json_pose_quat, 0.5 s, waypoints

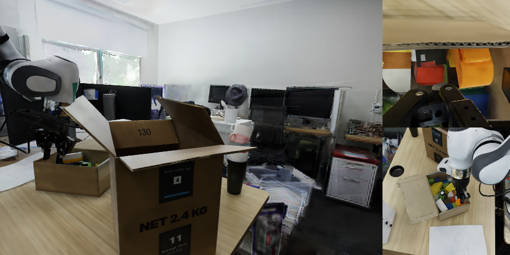R 397 181 109, -11 20 -97, -49 84 23, 43. Camera 136 -593 382, 80 57 -20, 59 -81 5
{"arm": {"position": [0.397, 0.181, 0.109], "rotation": [0.029, 0.259, -0.959, -0.111], "gripper": 0.043}}

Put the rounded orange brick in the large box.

{"arm": {"position": [0.396, 0.182, 0.084], "gripper": 0.044}}
